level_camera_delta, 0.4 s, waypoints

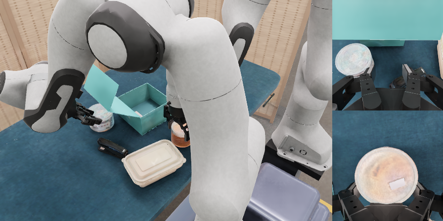R 46 764 746, 1 100 0, 66 -1 -75, 79. L -251 669 729, 51 74 44, 65 0 -76, 47. Camera 820, 0 66 75, 100 0 0

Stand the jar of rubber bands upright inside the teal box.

R483394527500499501460 L500500500500500500501
